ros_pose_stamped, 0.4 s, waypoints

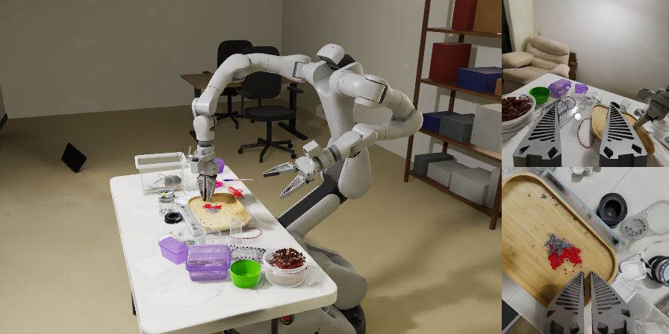R 517 -95 45, 1 0 -100, 71 -71 0, 13. L 355 255 219, 93 -1 -37, 10 -95 29, 119. Camera 958 1691 856, -32 -88 -34, -94 34 0
right_pose: {position: {x: 0.5174, y: -0.0951, z: 0.0453}, orientation: {x: 0.923, y: 0.384, z: 0.002, w: 0.002}}
right_gripper: {position: 0.0134}
left_pose: {position: {x: 0.3554, y: 0.2549, z: 0.2185}, orientation: {x: 0.819, y: 0.127, z: 0.551, w: 0.094}}
left_gripper: {position: 0.1190}

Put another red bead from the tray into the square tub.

right_pose: {position: {x: 0.5168, y: -0.0952, z: 0.0434}, orientation: {x: 0.923, y: 0.384, z: 0.000, w: 0.002}}
right_gripper: {position: 0.0147}
left_gripper: {position: 0.1189}
